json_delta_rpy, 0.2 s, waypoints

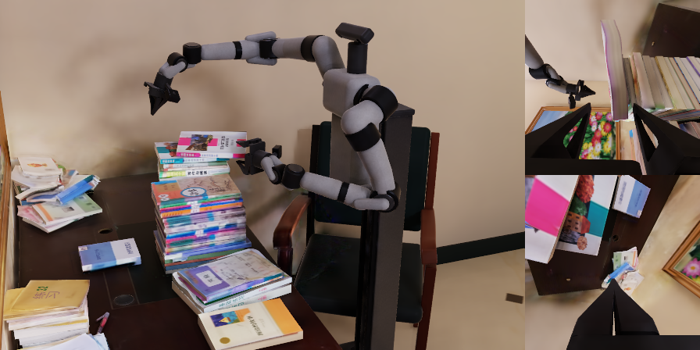R 548 -402 432, 36 -5 -93, 90 26 33, 0. L 302 -201 320, 40 -91 1, 0 0 -100, 66. Camera 922 1696 967, -33 -88 -34, -94 35 0

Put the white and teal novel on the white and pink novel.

{"right": {"position": {"x": 0.0, "y": 0.1, "z": 0.0}}, "left": {"position": {"x": -1.0, "y": -8.8, "z": -6.1}, "rotation": {"roll": 0.3, "pitch": 0.5, "yaw": -0.5}, "grip": 0.74}}
